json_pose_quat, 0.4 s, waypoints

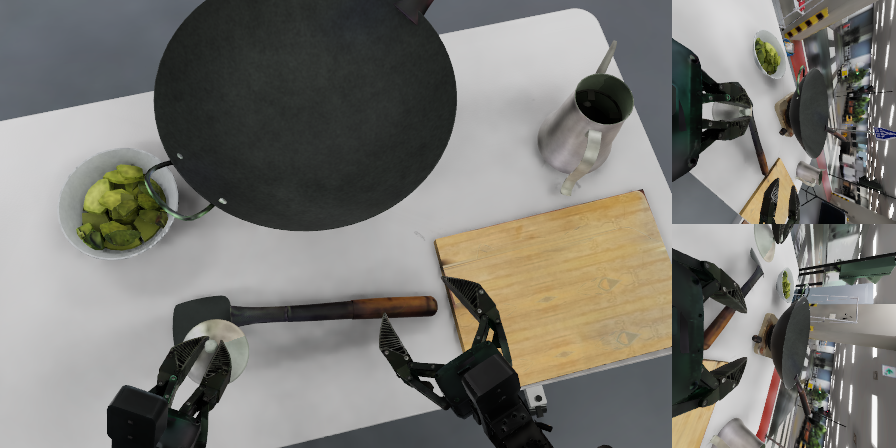R 413 -179 141, 91 28 -32, 33 -94 12, 84. L 394 77 147, 73 -41 -55, -50 -87 -1, 16. Camera 221 -42 998, 33 -7 -94, -21 -98 0
{"right": {"position": [0.413, -0.179, 0.141], "rotation": [0.051, -0.795, -0.170, -0.581], "gripper": 0.084}, "left": {"position": [0.394, 0.077, 0.147], "rotation": [0.120, 0.849, -0.229, 0.461], "gripper": 0.016}}

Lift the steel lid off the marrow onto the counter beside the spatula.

{"right": {"position": [0.345, -0.121, 0.123], "rotation": [0.107, -0.818, -0.237, -0.514], "gripper": 0.062}, "left": {"position": [0.351, 0.005, 0.109], "rotation": [0.135, 0.843, -0.247, 0.458], "gripper": 0.000}}
